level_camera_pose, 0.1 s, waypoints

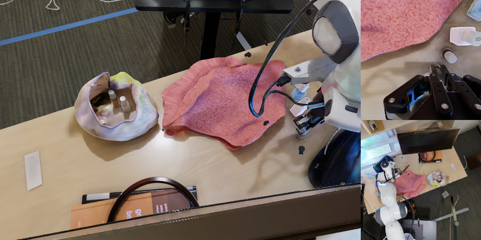R 332 569 267, 0 100 0, 92 0 39, 14. Camera 607, 1 89 45, 100 -1 0
R583642317500600500592500539014

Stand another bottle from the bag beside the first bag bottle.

R583642317500600501592500539033
